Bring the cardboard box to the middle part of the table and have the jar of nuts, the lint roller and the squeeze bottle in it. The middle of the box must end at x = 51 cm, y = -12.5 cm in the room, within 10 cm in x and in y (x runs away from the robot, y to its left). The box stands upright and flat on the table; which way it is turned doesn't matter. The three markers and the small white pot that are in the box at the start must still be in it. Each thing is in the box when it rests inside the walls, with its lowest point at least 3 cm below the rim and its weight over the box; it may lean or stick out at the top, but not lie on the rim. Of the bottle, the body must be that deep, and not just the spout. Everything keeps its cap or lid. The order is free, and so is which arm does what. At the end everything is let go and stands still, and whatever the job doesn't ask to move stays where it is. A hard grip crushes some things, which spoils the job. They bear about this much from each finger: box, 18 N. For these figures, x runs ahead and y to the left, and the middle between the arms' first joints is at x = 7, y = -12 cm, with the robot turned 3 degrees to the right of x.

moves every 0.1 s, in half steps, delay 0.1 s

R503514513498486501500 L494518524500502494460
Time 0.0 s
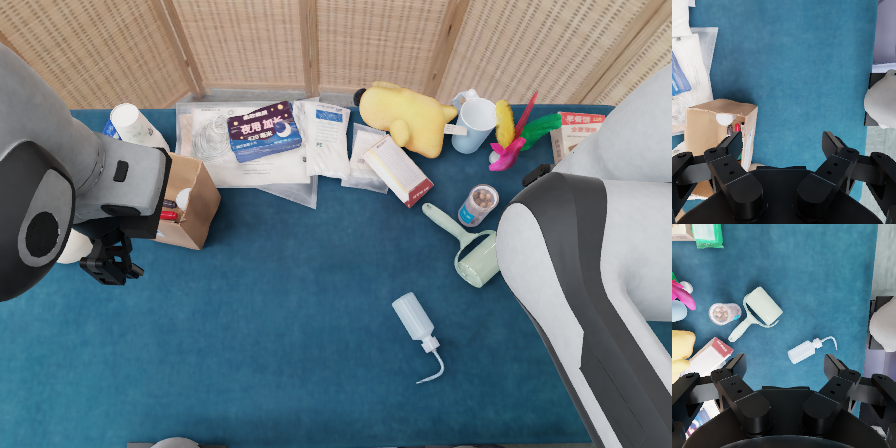C569 R561637292499600502496502400085e556554173 L436637295502600499495499400085e430554177

R507526526497472503500 L488534547498504489460
R506530529497470503500 L487538549498506489460
R506534534497468503500 L486550563497508484460
R507536539497466503500 L488554571496508480468
R508536540496464501500 L489558581496510477478
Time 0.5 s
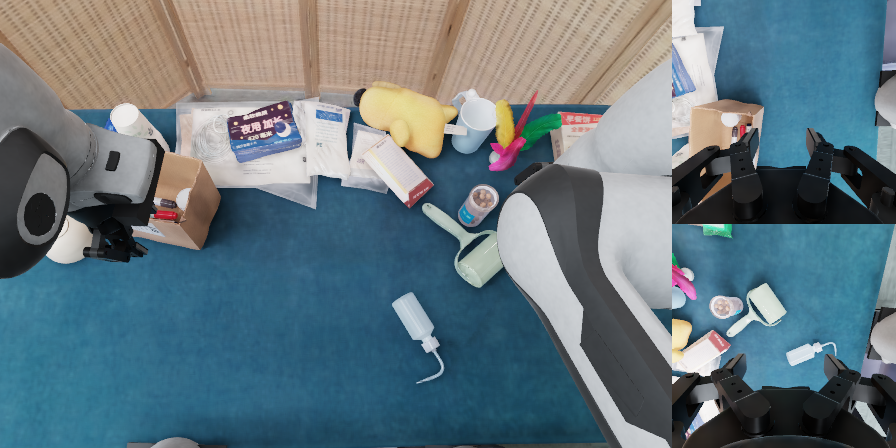C569 R562641295498600501509501400085e557552177 L433642301506600500493500400047e430551184

R508530533496470501500 L491548569496508483488
R509530535496470501500 L489550573496508483500
R510530536497466500500 L490552577497508481500
R511534541497464500500 L488556584497510479500
R510528533497470500500 L489548570497508484500
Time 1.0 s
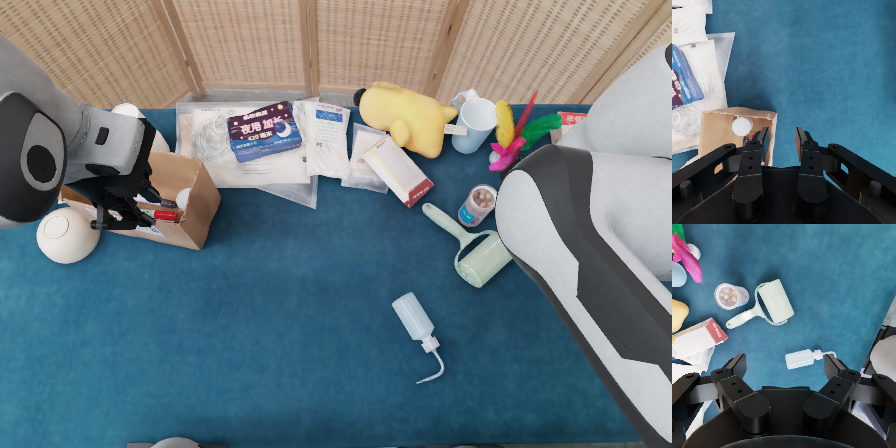C569 R563646300495600498527500404085e559549186 L431651312517598498489500401030e428547202

R512532535497468500500 L486552573497508484500
R511534538497466500500 L486554578498510483500
R513536542497462500500 L485558587499510480500
R510530533496470498500 L486548570498508486500
R514538541496464498500 L486550570498508486500
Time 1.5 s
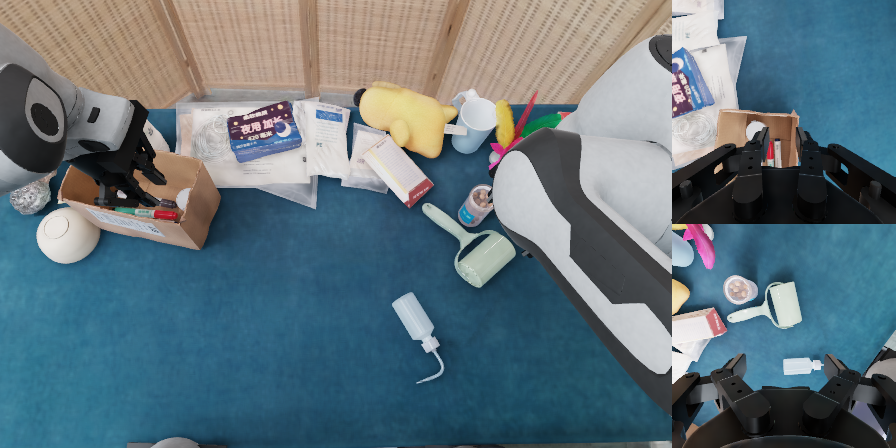C569 R564651305494600496544499410085e561547195 L428659324527596495485499401030e428546220

R515544548497454500500 L488548569498508486500
R517552557496446501500 L493536553499506487500
R518560561494442502500 L496524535499504493500
R518562564493442501500 L500514518499504496500
R515564566494442502500 L502504509
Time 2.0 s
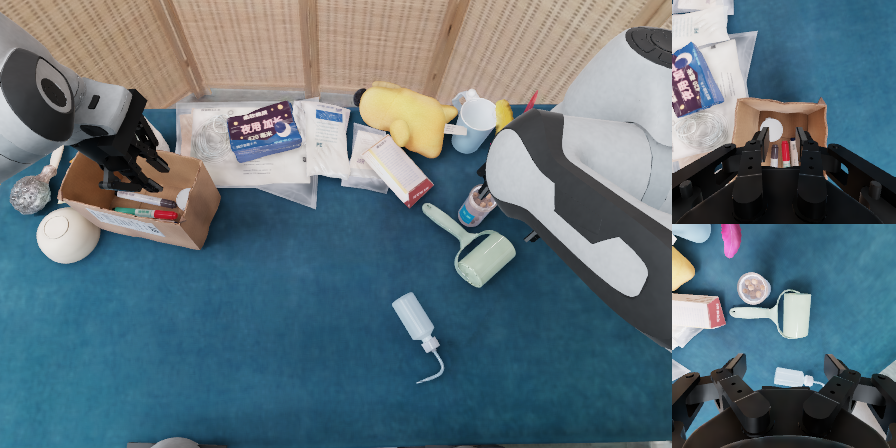C569 R566658312494600493568498426085e561546207 L425666333532595494483500402030e428549234

R514564568494442502500 L504500505
R512562566494442505500 L505500503
R511562567494442505500 L504502502
R509560566494444505500
R506546553497458505500
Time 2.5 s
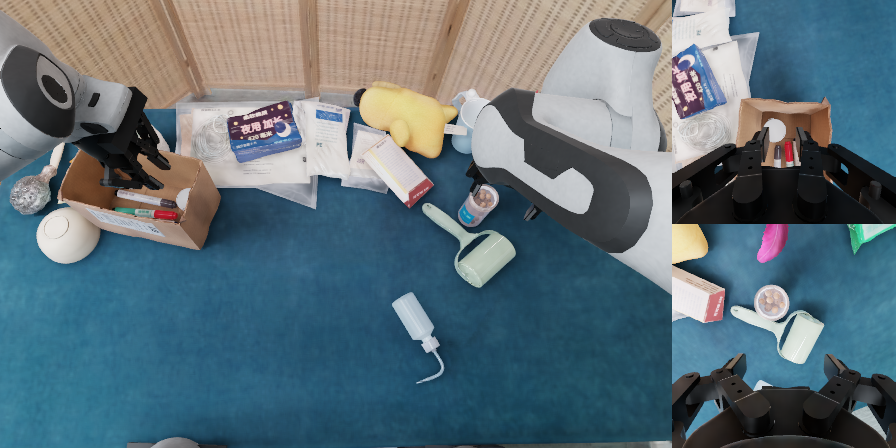C569 R569668321497599487589497455085e560548224 L426666334533594494482501402030e428549235

R505544549497462505500
R505538543497466505500
R504534539497468505500
R503530534498472504500
R502528530498476504500
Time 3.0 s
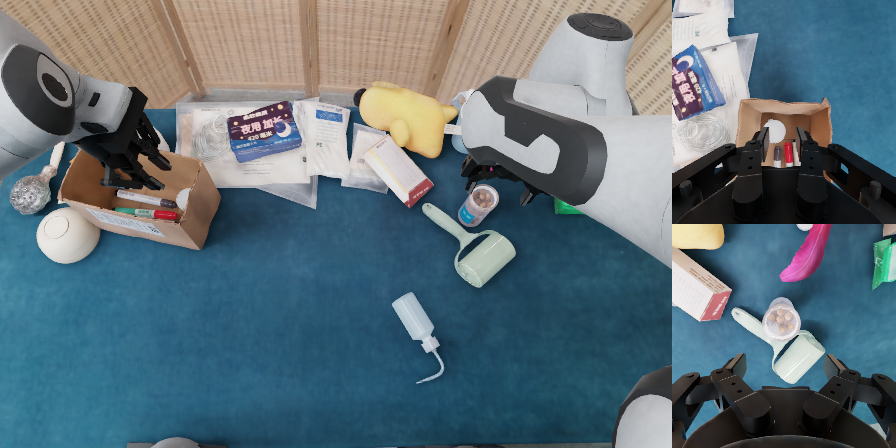C569 R570674328498599484597498477085e558551236 L426666334533594494481500402030e428549236

R502524527498480504500
R501524526498482504500
R501522523498482504500
R501522523498482504500
R500522521498484504500
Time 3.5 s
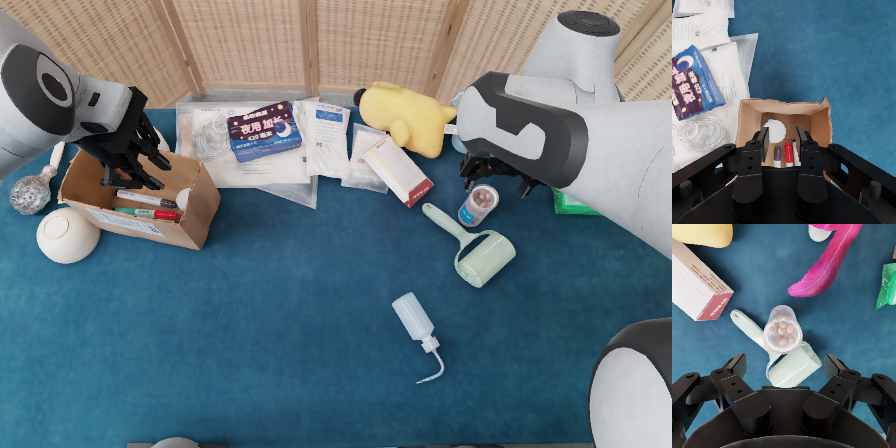C569 R571677331500598483599498488085e557553241 L426666334533594494481500402030e428549236

R499518517500488503500
R498514513500494503500
R498510510
R497508508
R497506508
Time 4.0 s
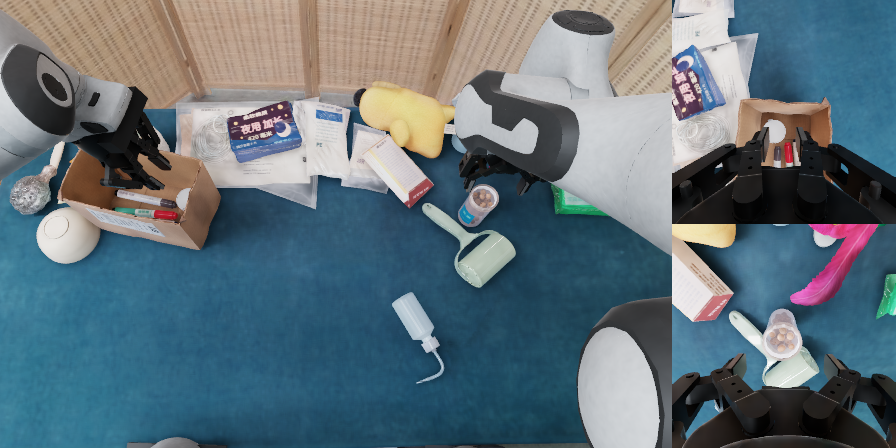C569 R572679333500598482600498493085e557554243 L426666334533594494481500402030e428549236

R495508507
R497508505
R498506504
R500504503
hold
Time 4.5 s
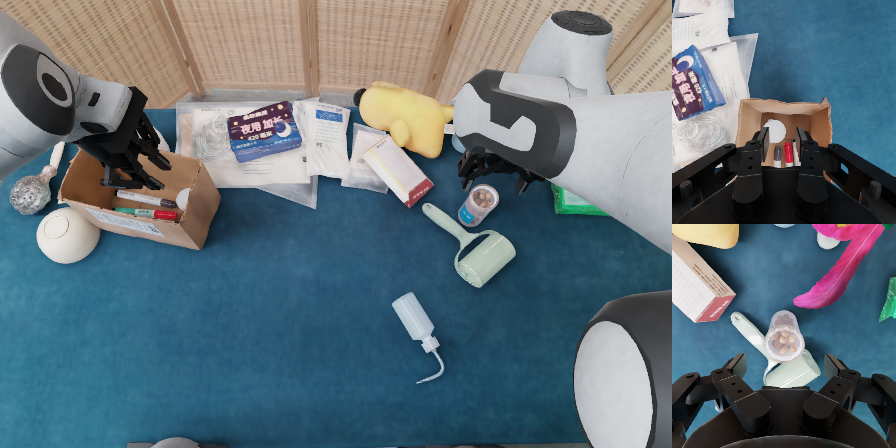C569 R571680333499598482600500494085e557554244 L426666334533594494481500402030e428549236

hold
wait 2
R502526499 L505528496
R499554498 L509558495
R499558496 L507562496
R499564493 L507584499501502502500
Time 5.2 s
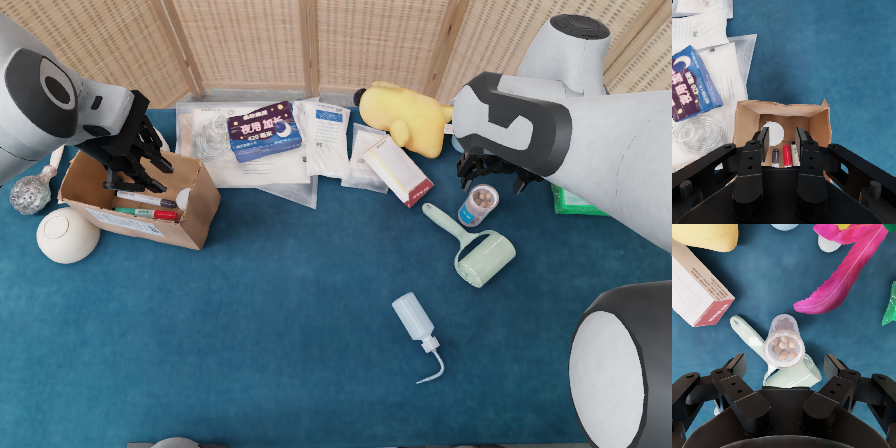C569 R571683334499599483600500494085e557555246 L427669333534594493482499402030e429550237

R498560491 L508594503
R498552491 L510592505504504502500
R499540493 L523580502505504503500
R499530493 L537564500505504503500
R499522493 L560540493505504503500
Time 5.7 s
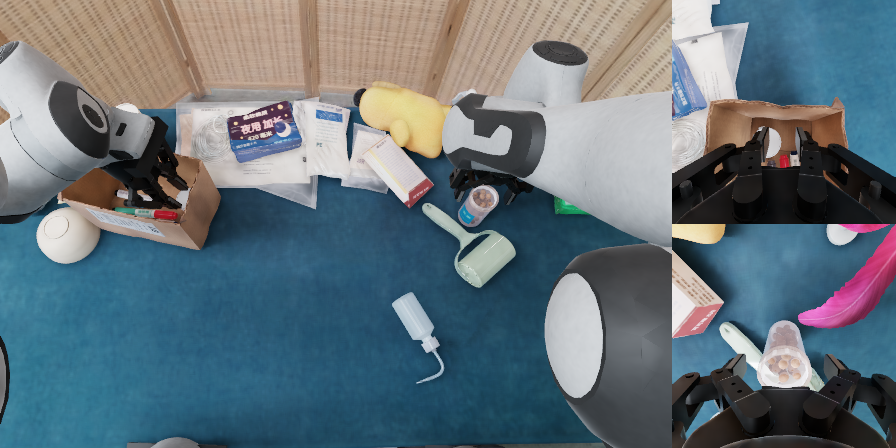C569 R571693334499598482600500494085e556559252 L429683332535593491480498402030e430552244

R499518493 L579522487505504503500
R499512493 L562512489505502503500
R499508493501498502490 L569506482
R499504493501498502490 L574502478504498505500
R498502491500500500492 L584500472
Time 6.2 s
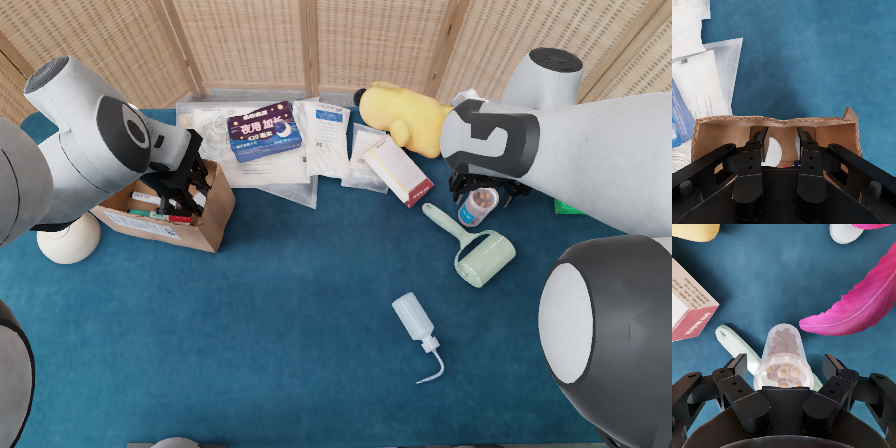C569 R571696334499598482600500494078e556560253 L441687330535593490476498403030e433553245

R498502491 L570498477
R498502491500500500460 L573498474504498502500
R496502493500500500460 L574496473
R498500494500500500460 L583498470505498503500
R499498496500500500460 L565498478505498503500
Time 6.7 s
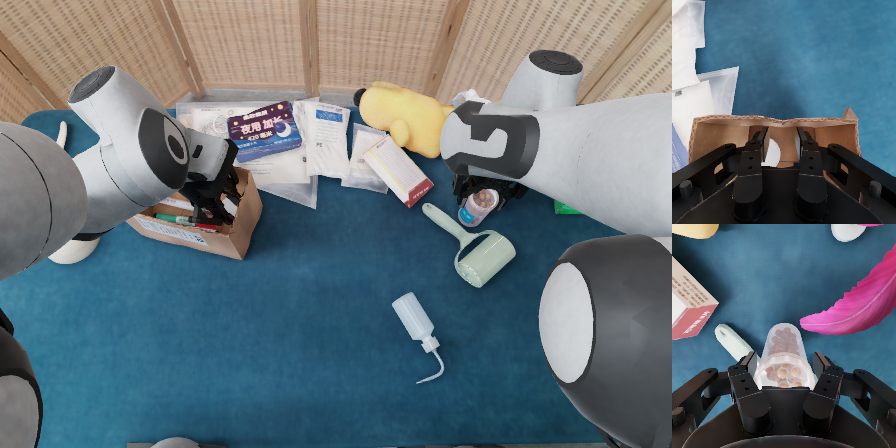C569 R571697334499598482600500494057e556560254 L456687326535593489475498403030e436552242

R499496498500500500460 L571498475505498503500
R499496498500500500460 L573498474
R499496498500500500460 L581498472504498505500
R499496498500500500460 L564498476
R499496498 L570498477504496502500
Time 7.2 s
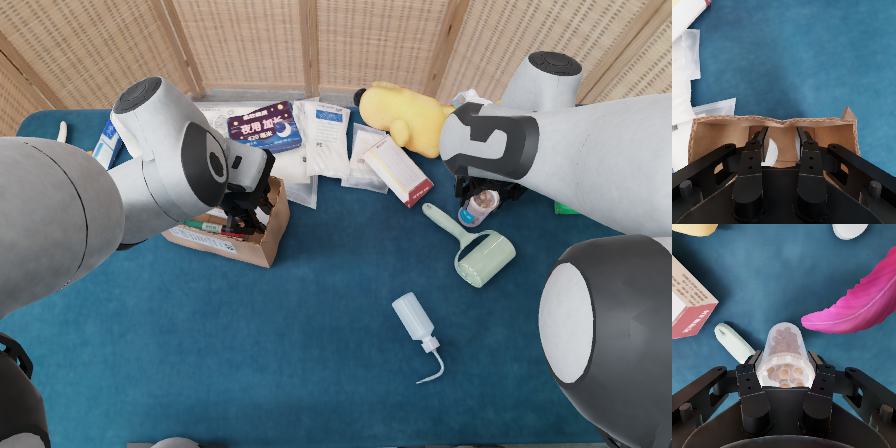C569 R571697333499598482600500494048e556560254 L470687321534593489472498404030e438551240

R499496498 L574500476504496502500
R500496500 L583500473505496503500
R499496498 L565500478505496503500
R499496498 L570500477505496503500
L571498475504496502500
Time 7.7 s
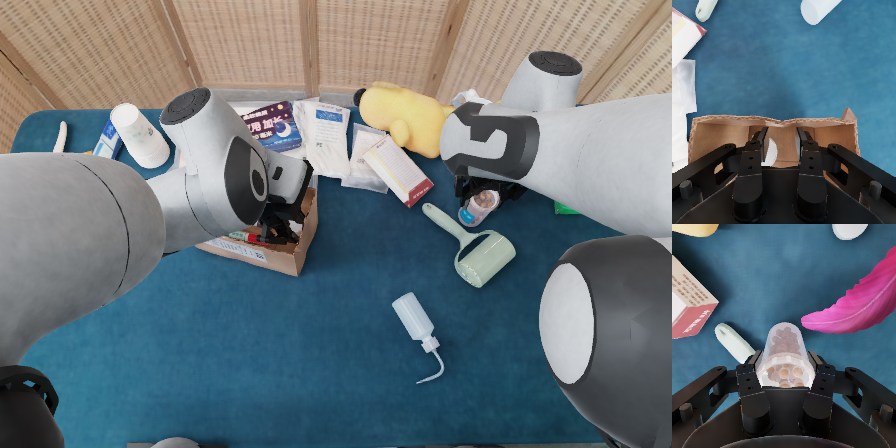C569 R571697333499598482600500494048e556560253 L484687317534593488471498404030e441551238

L581498475504494502500
L564500479504494502500
R499480498 L570500479505496503500
R497460500 L572502480505496503500
R496442498 L584502478504496502500
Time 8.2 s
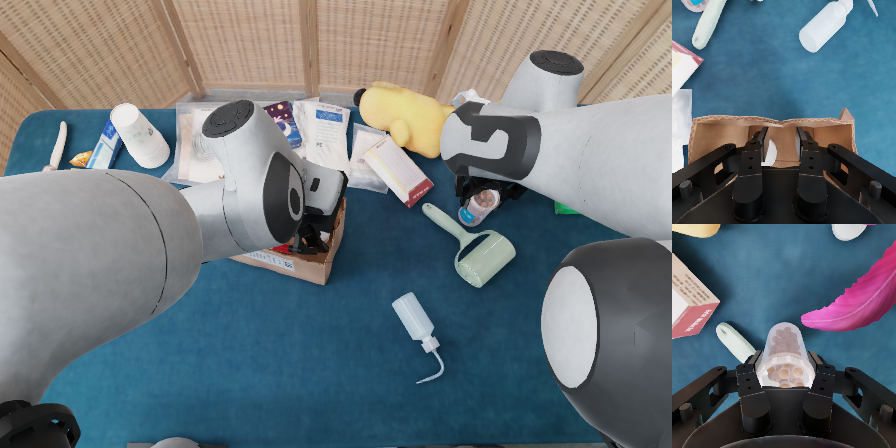C569 R571695333499598483600500494048e557559252 L497686312534593488471498404030e444551237

R496448495 L569504485504496502500
R484432490496502495490 L550474494504496502500
R473418484496504493490 L532444504504494502500
R455406478495506488490 L502404511504494502500
R444398475495508485490 L476370512
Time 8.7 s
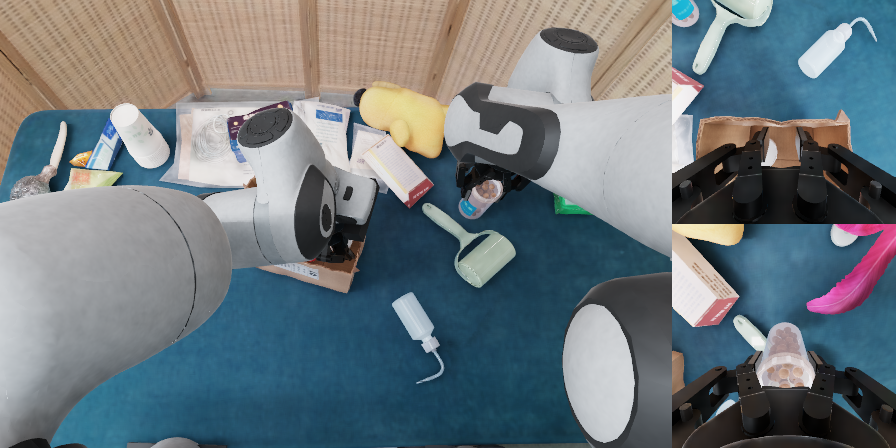C569 R568684333498598483600501494048e557555246 L508683309534593489471499404030e445550234

R438398471494510484490 L435366501502496506500
R438400469493510482490 L397376494504494510500
R447416472494510484490 L379414483503492513500
R455428476494510484490 L377450471503492516500
R462438480494510484490 L382474462503492516500
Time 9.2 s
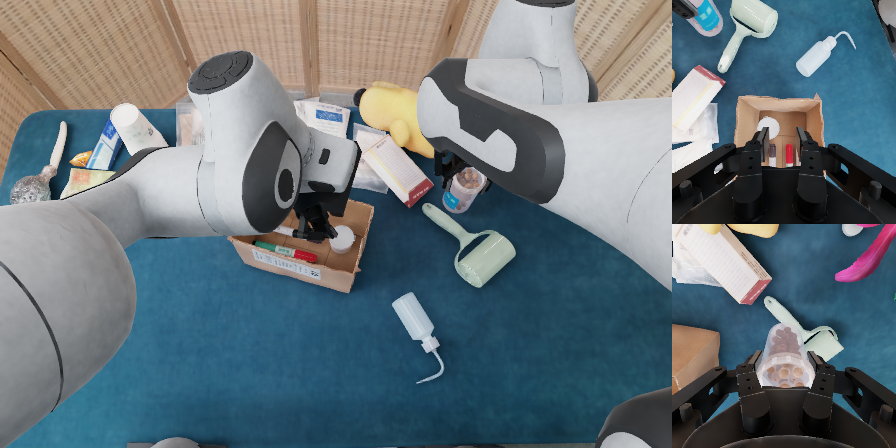C569 R554666328502598480599496490048e555550234 L497661311533594491473500404030e437547220

R480458489495508485490 L413490467502492514500
R475462493495508485490 L416492467502492514500
R469462492495508485490 L411488471503492516500
R460458490495510485490 L400484470503492516500
R468466493495508485490 L417486477503494513500
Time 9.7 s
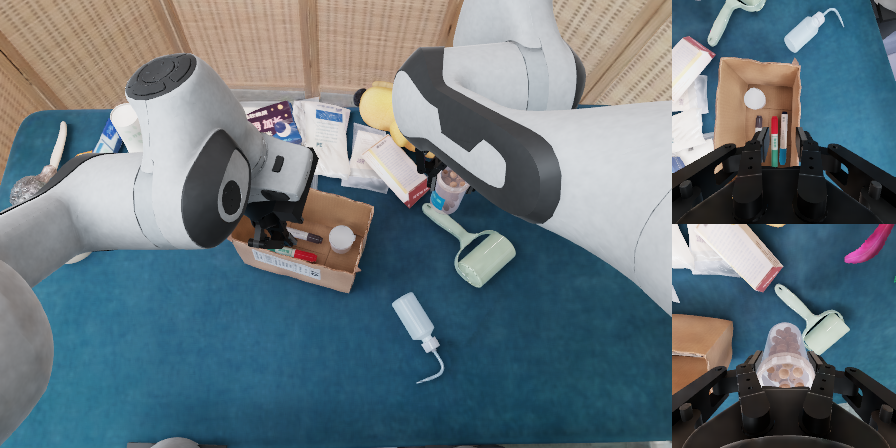C569 R546659325505597478599492487048e554549229 L482659307527596492476499403030e431546210

R464468492497508484490 L414484474503494513540
R461470489497508484490 L409484471505494515540
R453470488497508484490 L397482470506492516540
R465474493497506487490 L417486474505494515540
R461478492495508485490 L414484474505492515533
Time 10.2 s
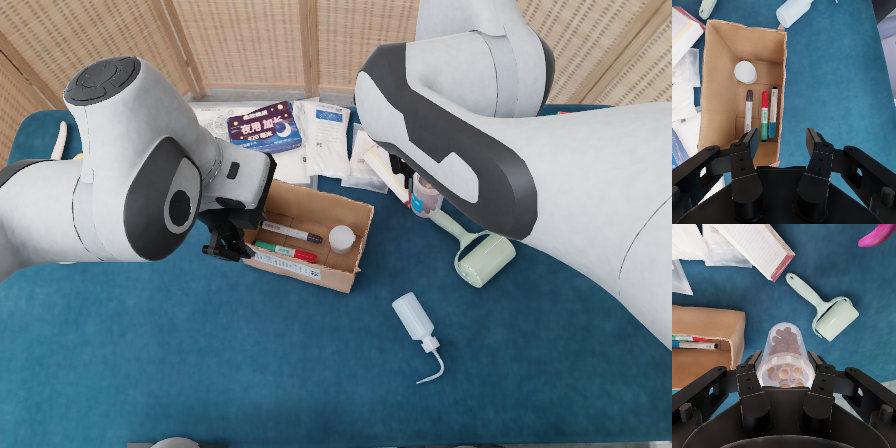C569 R535654321507597476598489484048e553548227 L467656303523597493479498402056e428547201

R458482491497508484490 L410484472505494515524
R450484488497510484490 L399484471505492515515
R459488493498508486490 L418486476503494513506
R457492493497508487490 L414486474503494513500
R454494492497508487490 L411486474505496515500
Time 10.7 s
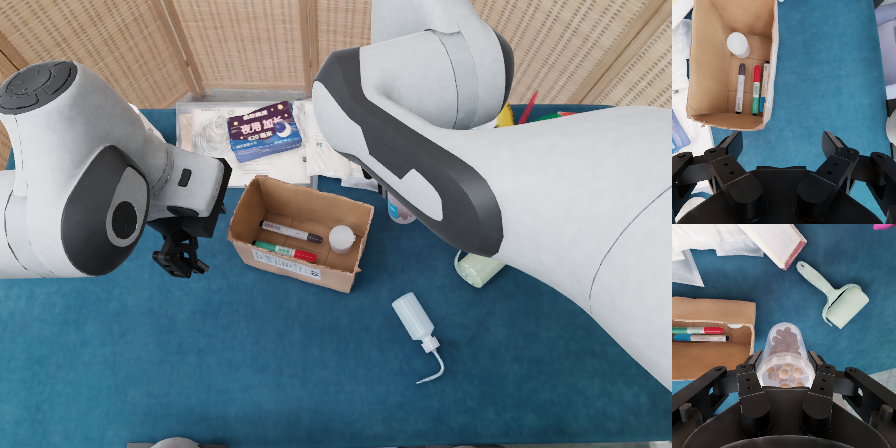C569 R525652318510596475597485482048e551548226 L453653300518598495483498402085e427548192

R447496491495508485490 L399484471506496516500
R456498495497508487490 L418488476506496513500
R451502498497508487490 L415486473506498513500
R448504498497508487490 L410486472505498515500
R438506496494510487490 L399484471503498516500
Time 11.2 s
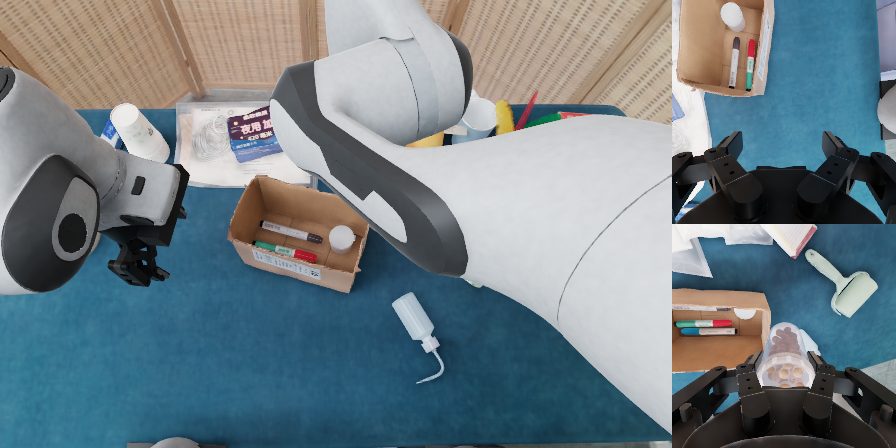C569 R516651314514596474596481480048e549548226 L440651297513599497487499401085e427551185

R450506501495508488490 L418488476503498513500
R446506499495508488490 L415488476503498513500
R448506501494510490490 L418488476503500513500
R446504499494510490490 L417488474503500513500
R448504501495510491490 L424488476503500513500
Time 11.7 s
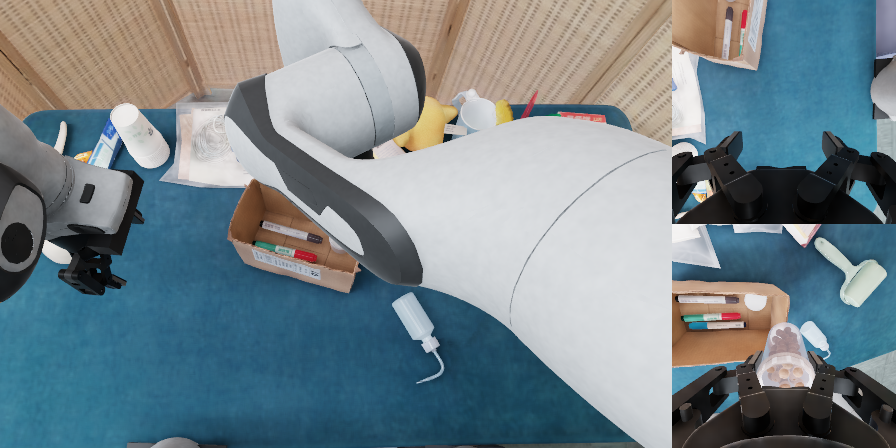C569 R506651311517595472595477478048e547549228 L426648294508600498489499401085e428553180

R457504503496508493490 L439492479505500512500
R463504503496508493490 L449494481504500510500
R469504503495508494490 L456496483504500510500
R470502505495508494490 L457496484501502510500
R473504505495508494490 L458496486501502510500
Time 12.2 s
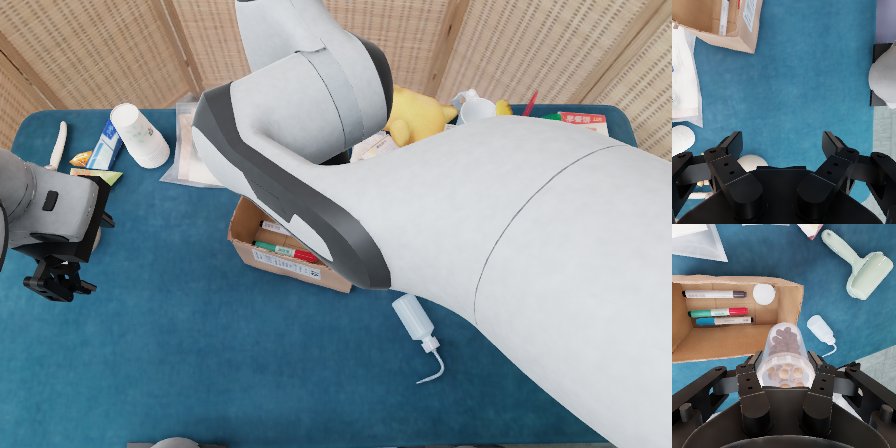C569 R500652309519594472594474477048e545550229 L417647291505600499491500400085e430554176

R473504505495508494490 L461496486501502510500
R473504505495508494490 L463494487502502509500
R473504505495508494490 L463494487502502509500
R476504505495508494490 L465494488502502509500
R481502509496508495490 L471496488502502509500
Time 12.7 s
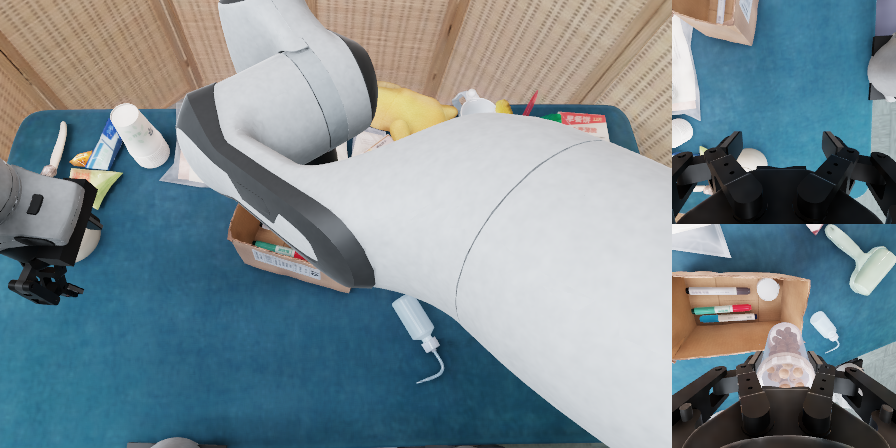C569 R496652308519594471593473476048e543550231 L414646291504600499492500400085e430554176

R487502509496506495490 L475496490501502507500
R489502509496506495490 L481498490501502507500
R491502508496506495490 L481498490501502507500
R491502508496506495490 L482498492501502507500
R491504508497506497490 L482498492501502507500
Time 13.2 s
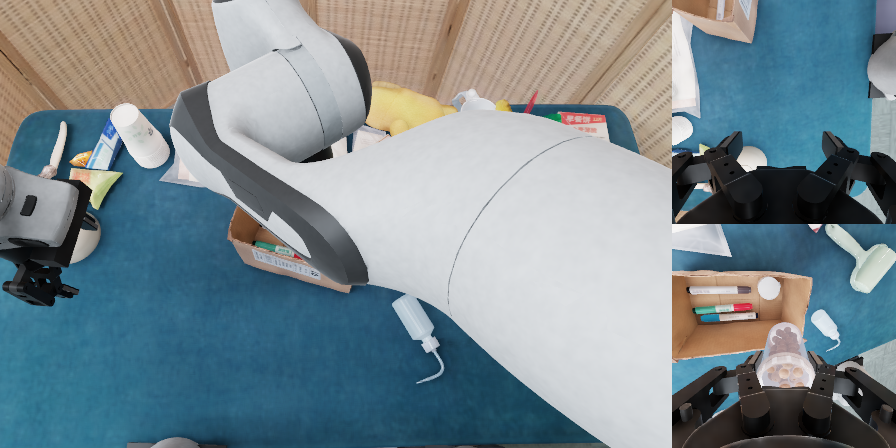C569 R495652308520593470593472475048e543551232 L412646290503600500492500400085e430555175

R494504508 L485500492501502507500
R497502505 L489500494
L496500495
hold
hold
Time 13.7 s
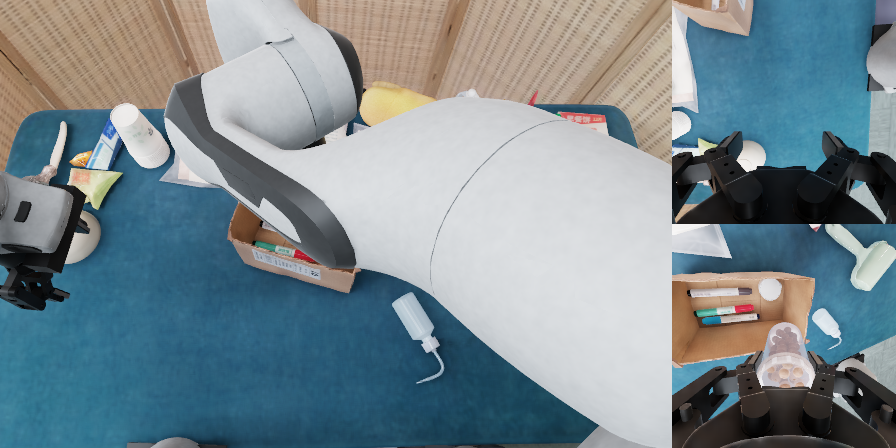C569 R494652309520593468592471473048e541552234 L410646289500600500491500400085e431555174

R503498497
R503498497
R503498497
R503498497
R502498496
R502498496
R502498496
R503498497
R503500497
R503500497
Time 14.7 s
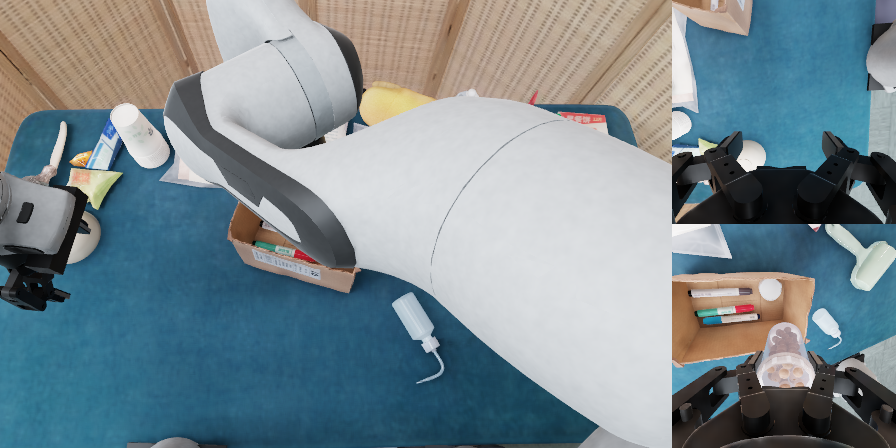C569 R494652309520593468592471473048e541552234 L410646289500600500491500400085e432555173

R503502497
R502502496
hold
hold
hold
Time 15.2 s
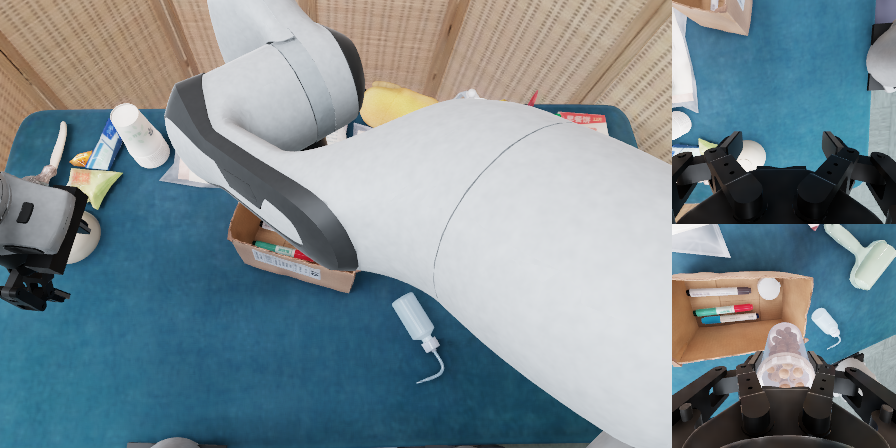C569 R495652309520593468592471473048e542552234 L410646289500600500491500400085e432555173

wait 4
R502530499
R503560495
R505586490
R506602489
R503592492
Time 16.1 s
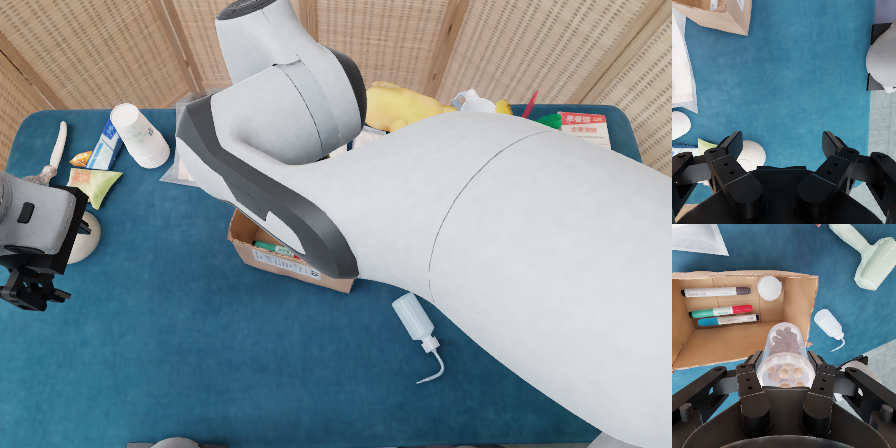C569 R495659307520593469592471473048e541552234 L410646289500600500491500400085e432555174

R502594496
R502594499
R498572501
R500570503
R500570506
